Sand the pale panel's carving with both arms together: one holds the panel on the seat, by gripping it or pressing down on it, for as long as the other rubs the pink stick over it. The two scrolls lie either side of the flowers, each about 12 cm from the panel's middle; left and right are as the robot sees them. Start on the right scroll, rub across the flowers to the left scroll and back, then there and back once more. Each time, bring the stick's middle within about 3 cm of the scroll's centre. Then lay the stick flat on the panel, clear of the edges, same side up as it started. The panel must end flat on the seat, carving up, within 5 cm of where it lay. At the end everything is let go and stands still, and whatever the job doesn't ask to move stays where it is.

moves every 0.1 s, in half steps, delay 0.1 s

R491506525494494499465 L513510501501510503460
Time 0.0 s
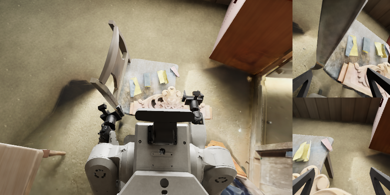C572 R575783356501535594600501499089e568775197 L449765320500561579588462529089e461757172

R481516551489486496465 L528518504501520507460
R471518589485478494478 L544534507499532513460e366482494
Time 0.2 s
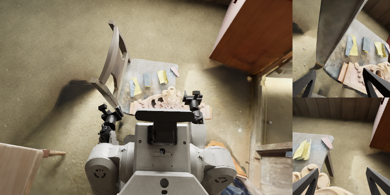C572 R574784357499538592600501501067e569776199 L450766320502561579589462527066e459757172

R466520609482472492500 L552538509502538517460e339482506
R465526620477470492500e575532657 L560546511504544518460e325482522
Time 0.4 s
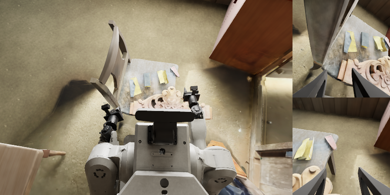C572 R571787365493543590600500508052e573779208 L453768320506561579591465520033e451756171

R462530630475468491500e581522671 L568556513503550520475e320486539
R460536638474464490500e584510686 L571562517502554522495e319490562
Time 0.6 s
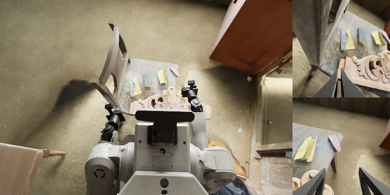C572 R568789373486549586599499516054e578782219 L457772321511561578594468512002e441755172

R458544646471462491500e587498702 L573566520501558523500e318496584
R458554653467460489500e586482715 L574568528502562524500e321500606
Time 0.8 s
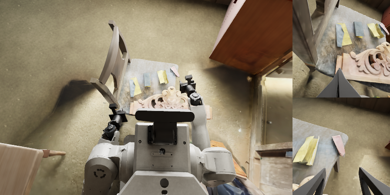C572 R565791379482553583598499522054e582783227 L460775321516562577596471504000e433754173

R459564660466458488500e585468729 L574570532504564525500e325502625
R465566652466460488500e577458719 L571574537503564527500e333502643
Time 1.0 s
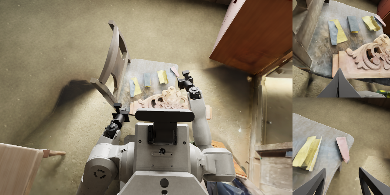C572 R561795388475559577595499532054e587783240 L466780323524563574596476489000e421755180

R471570642468462487500e569450708 L567576540503564527500e343502658
R487564614475470488500e554456665 L563576547505566528500e354500671
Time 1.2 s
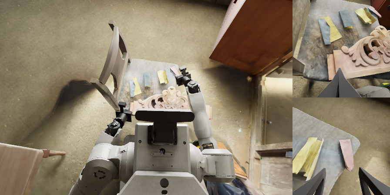C572 R557799395470563571592500539054e591781251 L472785325531564571595480477000e411755187

R500558587480480491500e541464624 L556576552505564528500e368498678
R510542560488488493500e529472583 L548576557504562530500e386496684
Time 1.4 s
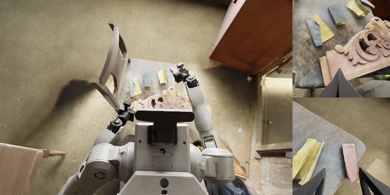C572 R555802400466567566589500545054e593780258 L476788326536565567593483466000e405756194

R514524536494496494500e517484544 L541574562505562528500e403494686
R509508512 L533566560504556525500e421492671
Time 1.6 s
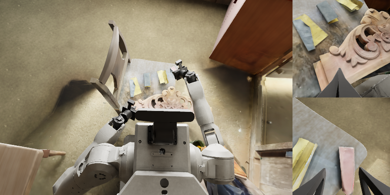C572 R555808407466572561587500549054e596777268 L481794330543567561587489452000e396756207

R502508501 L527562559504552525500e434490660
R498506499 L512544548504538521500e450488623
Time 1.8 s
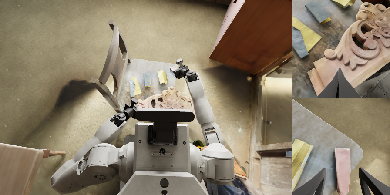C572 R556807408466572561587500549054e597776269 L485798332547568557581493442000e392757216

R498504499 L504528539503526515500e464488590
R500504500 L493512528503514511500e476490555
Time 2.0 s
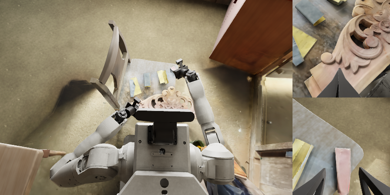C572 R556808408466572561587500549054e597776269 L487801334549569553576495436000e390757223

L490498517504506505500
L495496504
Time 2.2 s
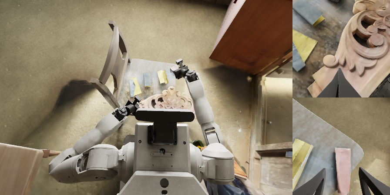C572 R556808408466572561587500549054e597776269 L486804338549571551573499431000e387756230

hold
hold
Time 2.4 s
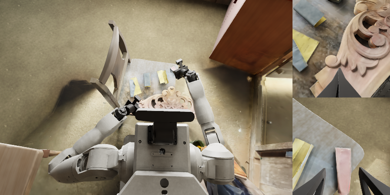C572 R556808408466572560587500549054e597776269 L486804338549571551573500431000e387756230

hold
hold
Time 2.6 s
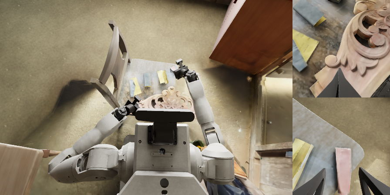C572 R556808408466572560587500549054e597776269 L486804338549571551572500431000e387755230

hold
hold
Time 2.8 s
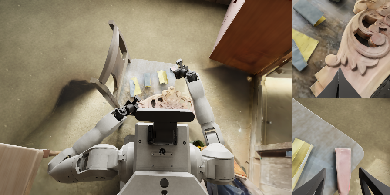C572 R556808408466572560587500549054e597776269 L485804338549571551572500431000e386755230

hold
R501508507 L500502500
R501518514 L501508498
R500530509 L498512499
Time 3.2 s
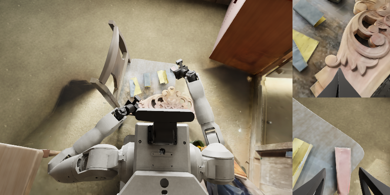C572 R556809408466572561587500549054e597776269 L486804338549571551572500431000e386755230

R499528506 L500514500
R498526503 L497518501
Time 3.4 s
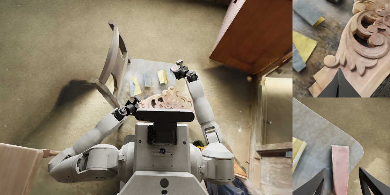C572 R557812409466572560587500549054e597776270 L486804338550570551572500430000e386755230

R497528501 L500518500e493496512
R497520501 L499518502e492494514
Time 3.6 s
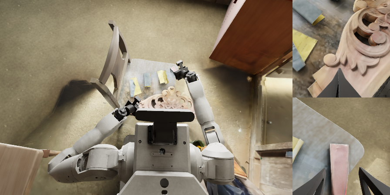C572 R558816409466572560587500549054e597776270 L486806337550571551572500430000e386755230

R495512502 L495516504
R495506502 L492512507
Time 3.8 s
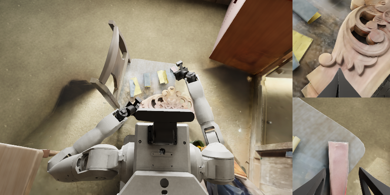C572 R558817409466573560587500549054e596776270 L487808336550571550571499430000e385755231

R496506500 L498508503
R496502500 L499504502
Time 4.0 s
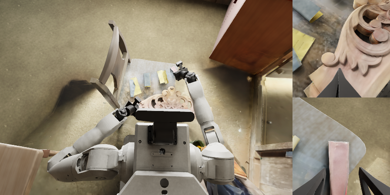C572 R558818409466572560587500549054e596776270 L486809337550571550572499430000e385755231

R496500500 L499504502
R495500502
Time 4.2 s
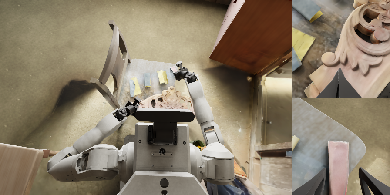C572 R558818409466572560587500549054e596776270 L486809338550571550572500430000e385755231

R495500502
R495500502
R496498500
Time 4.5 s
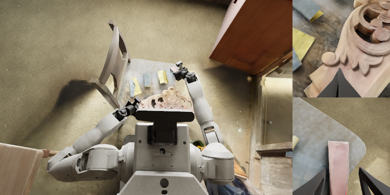C572 R557818409466572560587500549054e596776270 L486809338550571551572500430000e385755231

hold
hold
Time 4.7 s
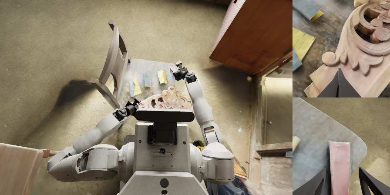C572 R557818409466572560587500549054e596776270 L486809338549571551572500430000e385755231

hold
R502498501
R502494501
R500494500
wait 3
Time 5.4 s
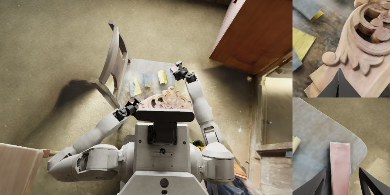C572 R557818409466572560587500549054e596776270 L486809338549571551572500430000e385755231

hold
R502500501500502500460 L499508502
R502500501502502501460 L499518502
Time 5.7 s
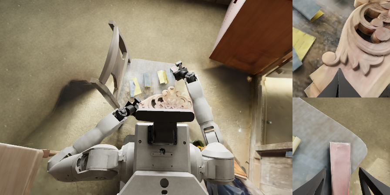C572 R557818410466572560587499549047e595777270 L486810338549571551572500430000e385755232

R498482499500500500460 L497516501
R497464498499500502469 L500510500
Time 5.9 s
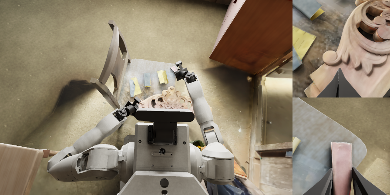C572 R557818410467572560587499549032e595777270 L485812338549571551572501430000e385755232

R479452479502504501469 L501504498
R462454458503508502469 L503504499
